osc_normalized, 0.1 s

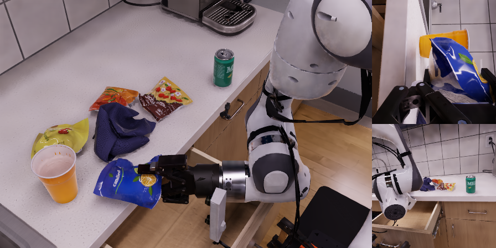R 484 69 258, 82 57 -4, 4 2 100, 68. Camera 93 427 949, 43 -56 -71, -79 -61 0

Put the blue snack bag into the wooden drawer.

[-0.062, -0.012, 0.003, -0.026, 0.008, 0.028, -0.53]
